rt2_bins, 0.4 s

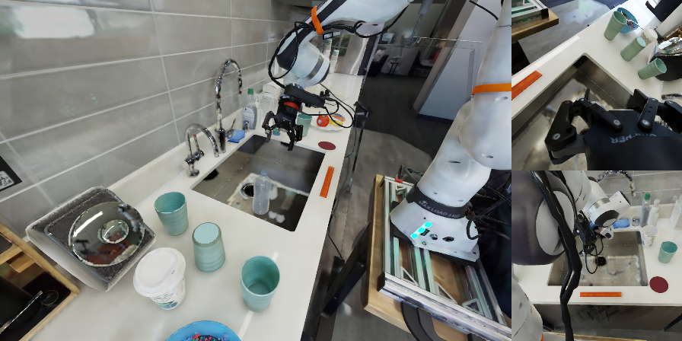R 474 39 337, -16 72 -68, 75 53 39, 88. Camera 276 611 681, 35 -72 -60, -88 -48 5

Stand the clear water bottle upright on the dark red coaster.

0 135 104 84 150 175 60 2
